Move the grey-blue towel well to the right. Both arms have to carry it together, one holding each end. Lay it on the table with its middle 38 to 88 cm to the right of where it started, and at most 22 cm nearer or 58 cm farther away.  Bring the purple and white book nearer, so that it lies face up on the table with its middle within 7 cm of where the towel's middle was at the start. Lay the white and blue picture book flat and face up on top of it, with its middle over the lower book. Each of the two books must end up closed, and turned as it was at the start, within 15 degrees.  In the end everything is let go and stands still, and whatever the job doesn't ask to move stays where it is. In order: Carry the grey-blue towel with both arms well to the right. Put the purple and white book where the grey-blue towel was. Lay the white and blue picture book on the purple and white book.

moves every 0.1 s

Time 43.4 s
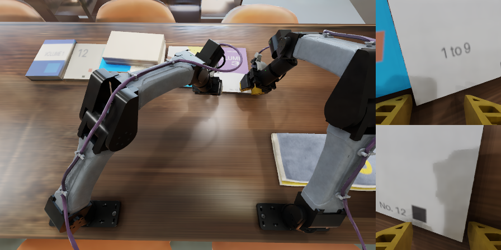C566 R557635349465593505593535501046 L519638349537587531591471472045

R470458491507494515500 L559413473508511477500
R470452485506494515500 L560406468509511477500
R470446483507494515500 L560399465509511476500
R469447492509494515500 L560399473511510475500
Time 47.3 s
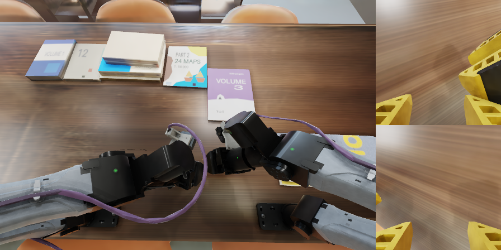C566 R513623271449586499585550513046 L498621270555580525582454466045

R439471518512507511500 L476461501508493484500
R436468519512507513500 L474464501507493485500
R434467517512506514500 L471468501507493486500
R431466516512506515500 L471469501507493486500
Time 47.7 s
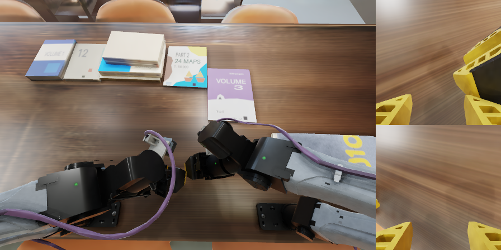C566 R500623268450586500586550514046 L485620266556578527582453468045

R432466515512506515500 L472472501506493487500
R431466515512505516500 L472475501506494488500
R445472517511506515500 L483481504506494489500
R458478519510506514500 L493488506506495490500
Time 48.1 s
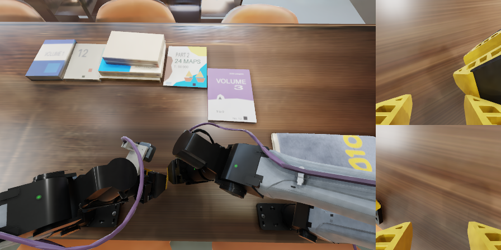C566 R489624266450586503586550514046 L474622264555578529583453470045

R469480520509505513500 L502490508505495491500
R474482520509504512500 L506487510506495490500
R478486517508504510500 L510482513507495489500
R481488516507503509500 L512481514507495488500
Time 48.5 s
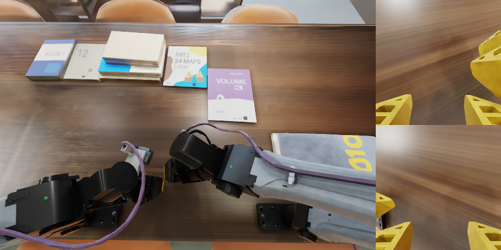C566 R487625268448585505585551513046 L471628262551582527585457471045

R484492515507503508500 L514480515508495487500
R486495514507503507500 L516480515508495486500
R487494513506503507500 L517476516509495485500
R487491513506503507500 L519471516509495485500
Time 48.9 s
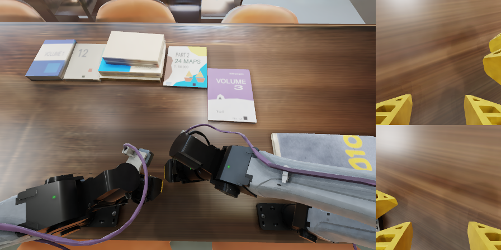C566 R487627268448585505585551513046 L469632262549583526586458471045

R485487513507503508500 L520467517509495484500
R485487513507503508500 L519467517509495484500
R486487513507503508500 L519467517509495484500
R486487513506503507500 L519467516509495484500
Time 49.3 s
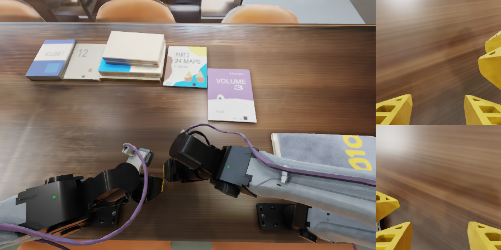C566 R486626269447584507584552513046 L470631263551582528586457472045

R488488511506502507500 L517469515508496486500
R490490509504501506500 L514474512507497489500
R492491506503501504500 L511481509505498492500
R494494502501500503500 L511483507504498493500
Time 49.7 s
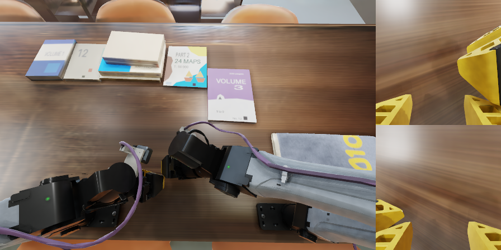C566 R484625271444582512583554513046 L472628264554578532584453472045

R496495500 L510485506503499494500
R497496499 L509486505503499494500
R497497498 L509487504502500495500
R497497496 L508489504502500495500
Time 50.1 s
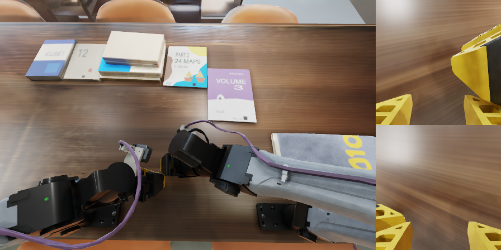C566 R484624273444581514583555512046 L473627265556576533583452472045

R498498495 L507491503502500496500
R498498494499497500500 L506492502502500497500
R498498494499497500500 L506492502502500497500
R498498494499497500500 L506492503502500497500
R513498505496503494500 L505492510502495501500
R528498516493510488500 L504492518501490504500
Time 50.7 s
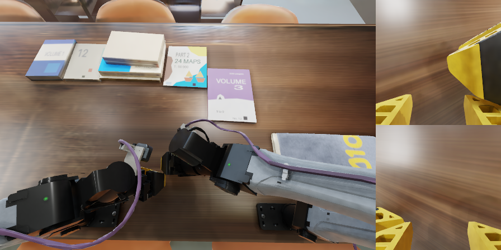C566 R485624275445582515583554510046 L474624266556575535583451473044

R544498525491515482500 L503494525501485508500
R555500527489517478500 L497503528499483513500
R567502532490514480500 L497515535497486515500
R575504537492511483500 L500521542496489515500
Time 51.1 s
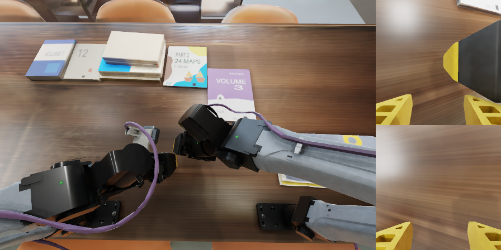C566 R497623287459590517590543492046 L481617279549574546586452485044

R581505541494505487500 L508525547495494514500
R576500540496500492500 L516526546495501513500
R572496539497496496500 L521526545494505512500
R568494538498493498500 L524526542493508510500
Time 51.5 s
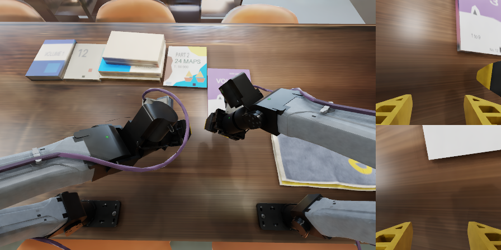C566 R522624304468593517592535482046 L490617302542574553589455493044

R564493540498492499500 L526528538491509510500
R562497540497491499500 L527530536490510510500
R562502538496491499500 L527533535489510511500
R563504535495492499500 L525536533488509511500
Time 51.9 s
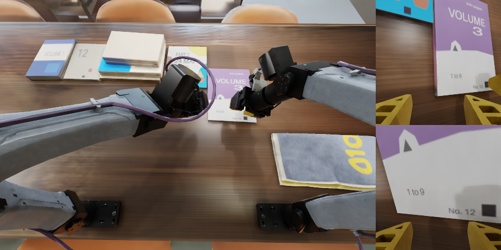C566 R544623322468593520592535483046 L505614324543571556588453491044

R561503535495492500500 L523540532487509512500
R560503535495492501500 L520545529485508513500
R542510534494493501500 L511552524483508514500
R526517532493494502500 L503557520482508515500
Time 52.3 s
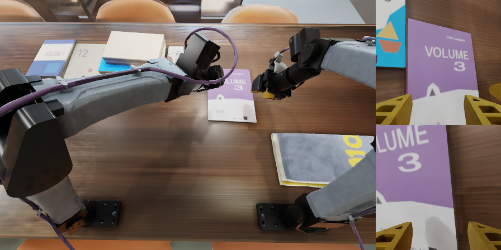C566 R563624340469593521593534485046 L517611345545567559587452489044

R506523517492494502500 L495567502481508516500
R495526503492495502500 L493574487481509516500
R495520492493497502500 L491576472480509515500
R495514491495498502500 L491572468481509514500
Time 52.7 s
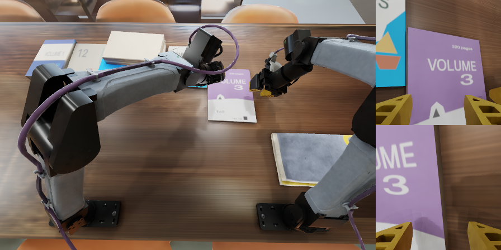C566 R563630345469593517593534488046 L518617351543569558588454490044

R496512491495499502500 L491565468483508513500
R496514491495499502500 L491563469484508512500
R497517490494499502500 L491565468484508512500
R496519489494499502500 L491569468484508512500
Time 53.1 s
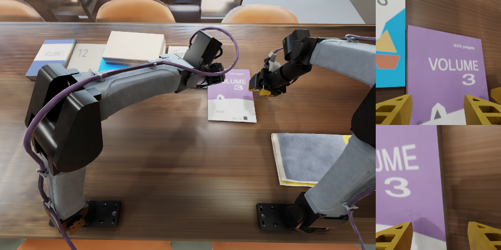C566 R563630345469593518593534488046 L519618351543569558588454490044

R497520488494499502500 L491571467483508512500
R496520488494500502500 L490572467483508513500
R497517488494500502500 L490568467483508512500
R497515488494500502500 L489564466483508512500
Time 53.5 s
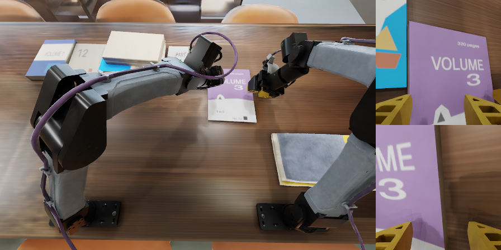C566 R563632345469593518594534489046 L519622352543570557588454490044

R498514488494500502500 L489561466484508512500
R498513488493500502500 L490560466484508512500
R498513488493500502500 L489560466484508512500
R498513488493500502500 L488560466483507512500
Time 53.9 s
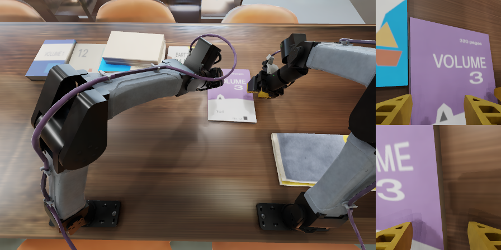C566 R563634345468593517593534489046 L518625350543571555589455489044

R498511488494500502500 L488555470484506512500
R499507490495500502500 L490539476488505509500
R499503492497500501500 L493520482492503507500
R499503493497500501500 L495507488495502504500
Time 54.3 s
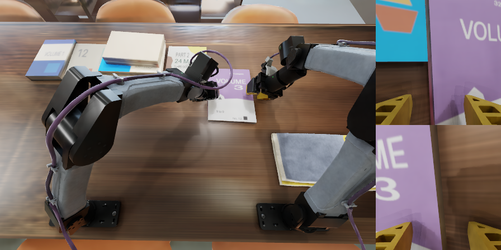C566 R562635345468593516593534488046 L516637345539580546591461490044

R499503493497500501500 L498501493497501502500
R499503494497500501500 L499498496
R499503494497500501500 L499496499
R499503494497500501500 L500495501
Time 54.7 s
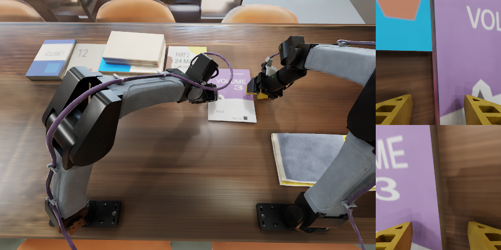C566 R562635345468593516593534488046 L515638343538582543592463490044

R499503494497500501500 L501494502
R499503494497500501500 L501494502
R499503494497500501500 L501494503
R499503494497500501500 L501494503
R499503494497500501500 L501494503
R499503494497500501500 L502494502
R499503493497500501500 L501494503
R499503494497500501500 L501494502
R499503494497500501500 L502494502
R499503494497500501500 L502494502
R499503494497500501500 L502495502
R498499493497499501500 L503496501501499499500
R496494492497499501500 L505497501
R490495492497499501500 L510498500
R484496492497499501500 L515499500
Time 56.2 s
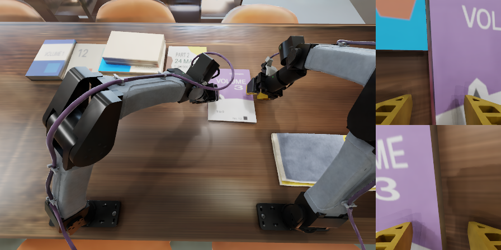C566 R562635345468593516593534488046 L517636343539581543592462489044

R481498493497499501500 L518502500
R480500493 L516510500499497501500
R484503495 L513520498498496503500
R488505496 L509531498496496505500
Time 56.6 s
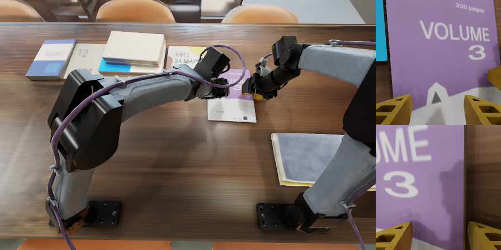C566 R557635344467593514593535490046 L525630343545577546589457485044

R485503496498500503500 L508530495496498503500
R481501494498497506500 L509522494497500500500
R477500493499495509500 L512512493499503496500
R474498493499494512500 L517506493500505492500
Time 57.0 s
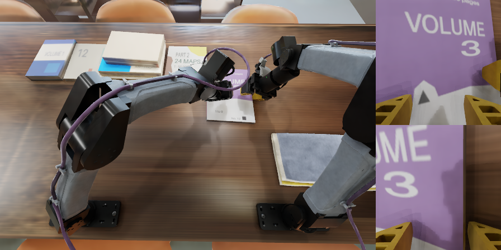C566 R556635344465593514593536489046 L529631342546576545588456484044

R476494493499495511500 L518501494500504492500
R476489494500495511500 L516497494500504493500
R478485495500495510500 L514492495500503494500
R479480496501495509500 L514487497501502494500
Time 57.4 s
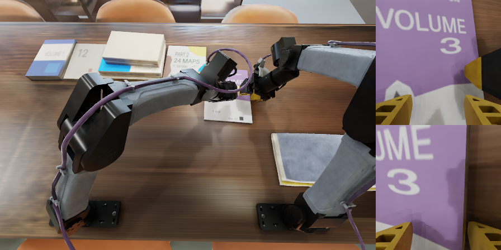C566 R554634343461591513591541490046 L532630340552574543585452481044

R481475498501495509500 L513479499501501494500
R482471499502495508500 L514471501502501494500
R483466500503495507500 L513464501502501494500
R484461503504496507500 L509464499501501495500
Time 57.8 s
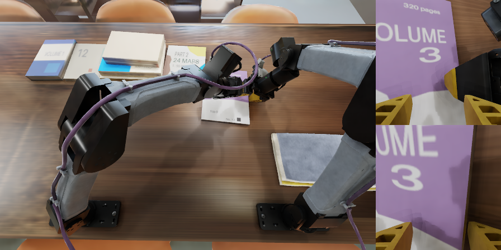C566 R553633341458590510590543490046 L536623341556570544583449478044

R485457505505496506500 L506465496500501496500
R486453507507496506500 L505464495499501497500
R487457508507497506500 L504474495
R488461507508497506500 L502484495
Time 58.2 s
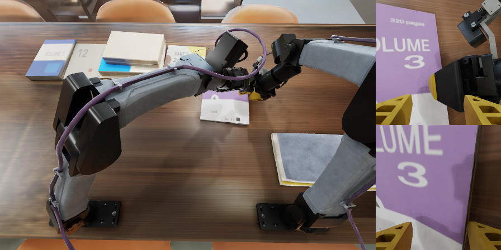C566 R552630341457590507589544490046 L538614341558568545581447476044

R488463508508497506500 L499495495
R488464508509497506500 L499499496
R488464508509497505500 L500498497
R488465508509497505500 L500497497
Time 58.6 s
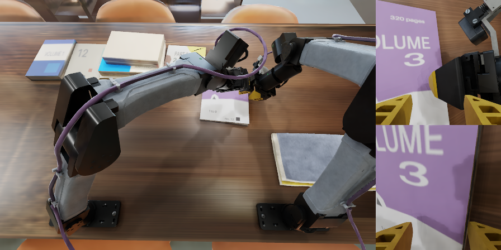C566 R552628341456589508589545490046 L538614340558569544581447476044

R489468508508497505500 L501496498
R491476507507498504500 L501496499
R492489506505498503500 L501496499
R493497505503498502500 L501496500
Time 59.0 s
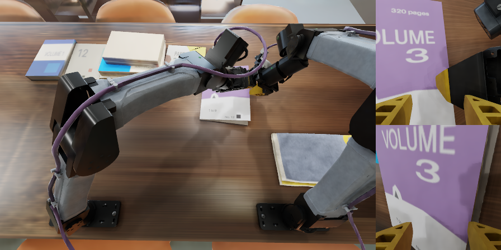C566 R550622341452587510587548494046 L537613340557570543582447478044

R496499505 L503499501
R498499505 L504499501
R499500504 L505500500
R499501503 L505500499
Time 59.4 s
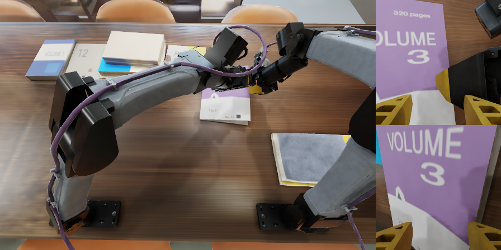C566 R549621342452587511587549495046 L536612340557570544582447478044

R500501502 L505501499
R500501502 L505501499
L505501499
L505501498
R500502500 L505502498
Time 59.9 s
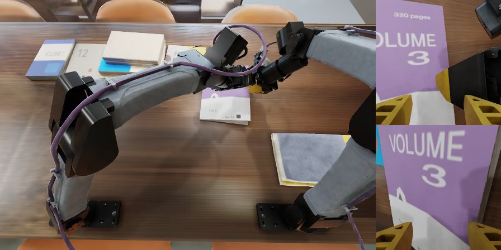C566 R549621342452587512587549496046 L536612340557569544582447479044

R500503500 L505502498
R500503500 L505502497
R503507498499503497500 L492506499500500502500
R506511496498505494500 L479510501498500506500
R509514494497508492500 L467515502497499509500
R515519490496510490500 L458520502496498512500
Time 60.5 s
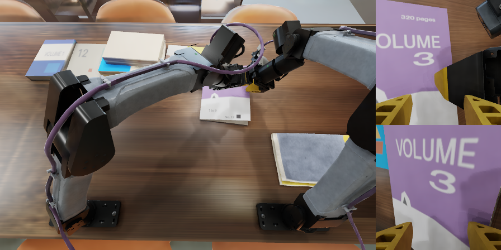C566 R546621343452587514587549496046 L534612341555570544583448480044

R523522486494512487500 L450524502495498515500
R530523486494514485500 L444526504495498517500
R537522488494513485500 L438532508495497516500
R540520488495512485500 L435537509496497514500
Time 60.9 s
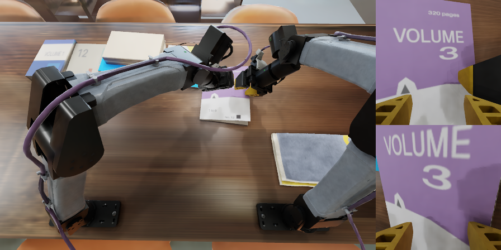C566 R547624342457589516589545490046 L523616341548577542587455482044

R541521488495510487500 L442543507496498512500
R541521488495508488500 L452544507498499509500
R536524489495507490500 L472536507500500505500
R532527490495507490500 L485529505502501503500
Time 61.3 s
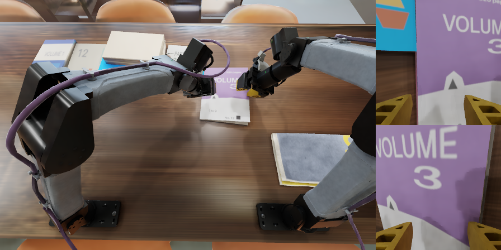C566 R549625342459590517589543489046 L511627341542581540591460486044

R529528490495507490500 L492521505502501502500
R528528489494506490500 L492523504
R528528489494506490500 L490527502500500504500
R528529488493506490500 L488532500499500505500
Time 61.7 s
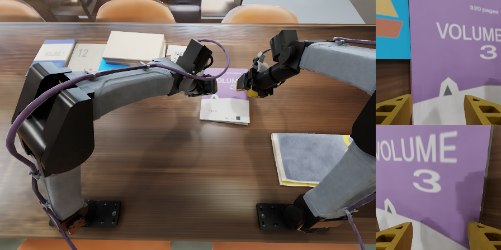C566 R549627343459589519590543489046 L513626343545578543589458484044

R527531487492506491500 L487535498498500505500
R528532487492506491500 L487537498497500506500
R527534486492506491500 L487538499497500506500
R527536485491506491500 L487539499497500506500
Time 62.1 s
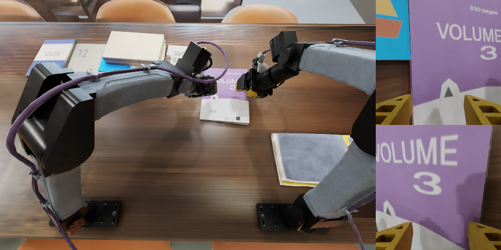C566 R549628343459589520590543490046 L513627343546577544589457483044

R527534485491506491500 L486540498496500507500
R527532486491507491500 L485541497496500507500
R527532485490507491500 L485540497496500507500
R528532484490507490500 L485539497496500507500
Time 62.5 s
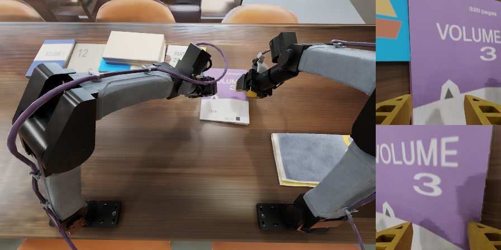C566 R549628343459589521589544490046 L513628343546577545588457483044

R528532484490506490500 L485537497495500508500
R528532484490506490500 L485537498495500508500
R524528486491505491500 L486533496495500507500
R520521490493505493500 L488523497497499505500
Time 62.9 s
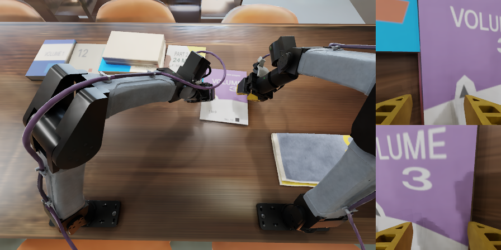C566 R551631341461590519590541487046 L511636341543581541590461483044

R517518491494504494500 L492508500499499503500
R517518491494504494500 L496498504
R516518491494503494500 L497497505
R516518491494503494500 L498497504
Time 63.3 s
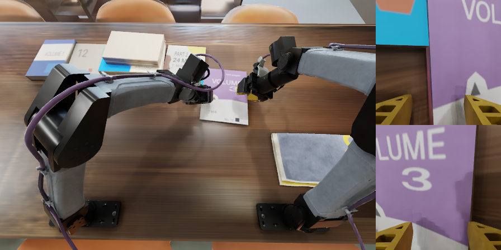C566 R551631341461590519590542487046 L510638341542582540591462483044

R516518491494503494500 L499497503
R516517491494503494500 L500497502
R516517491494503494500 L501497501
R516518491494503494500 L501497501
R516518491494503494500 L500497501
R516518491494503494500 L500497501
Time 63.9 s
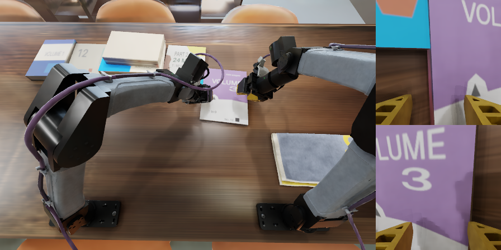C566 R551631341461590519590542487046 L510638342542581540591461483044

R516517491494503494500
R516517491494503494500
R516517491494503494500
R516518491494503494500
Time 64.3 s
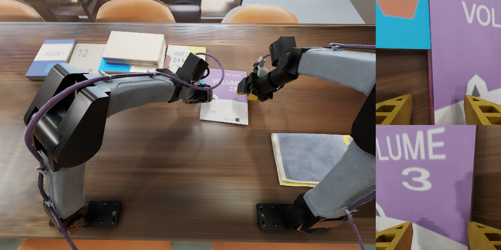C566 R551631342461590519590542487045 L510637342541582541591462484044

R516517491494503494500
R516518491494503494500
R518509490494503494500
R519501489494503494500
R523496488494503494500
R525490487495503493500
R519492489497501496500
R510494492499498498500
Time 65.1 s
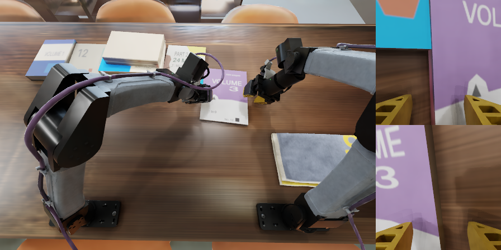C566 R558632339467593516591536480045 L510637342541582541591462484044

R502497495501497499500
R498500495501497499500
R495502497501497499500
R494501500502498499500
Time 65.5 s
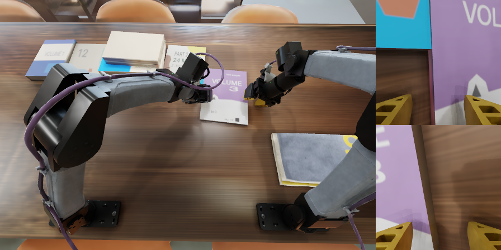C566 R559634337467593513591535479045 L510637342541582541591462484044

R494501503503498499500
R492503503502498499500
R492502503502498499500
R492502503502498499500
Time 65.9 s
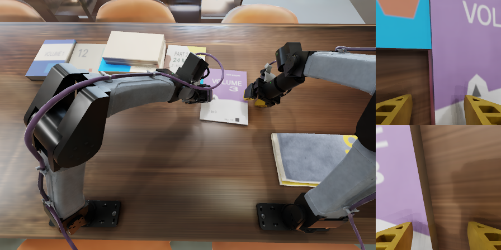C566 R559635337467593514591535479045 L510637342541582541591462484044

R492502503502497499500
R492502503502497499500
R492502503502497499500
R492502503502497499500
R492502503502497499500
R492502503502497499500
R486499505502497499500 L504500499
R481497507502496499500 L508501498500499500500
R478497507502496499500 L510501498
R478498507502496500500 L511503499
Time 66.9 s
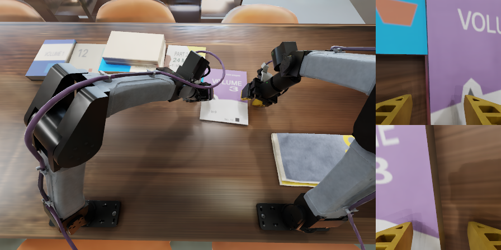C566 R556635338468594513592534481045 L511635343542580542591461484044

R482498507 L511508496
R484499507 L511513494
R483500507 L509518494497499502500
R481500507 L509521493497499503500
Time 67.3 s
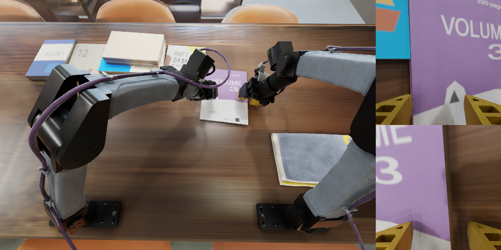C566 R553635338468594514592534481045 L515634343543579544590460484044

R480501507 L508522493497499503500
R480502507 L509520494497499502500
R484502506 L507518495497499502500
R487502505 L504518496497499502500
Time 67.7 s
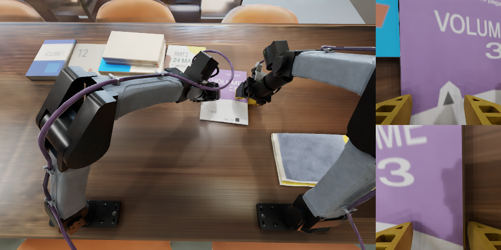C566 R551635339469594514592534481045 L517634343543579544590460484044

R488502504 L501518495497500503500
R488502504 L500518495497500503500
R488502504 L500518495497500503500
R488502504 L500518495497500503500
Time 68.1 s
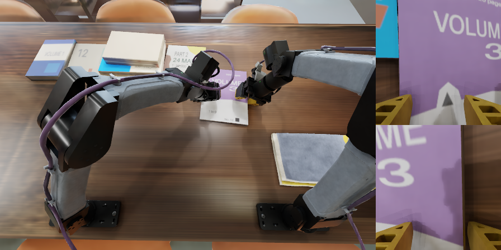C566 R551635339469594514592534481045 L517634343543579544590460484044

R488502504 L500518495497500503500
R488502504 L499517494497500503500
R488502504 L498517494496500502500
R488502504 L497517494496500502500
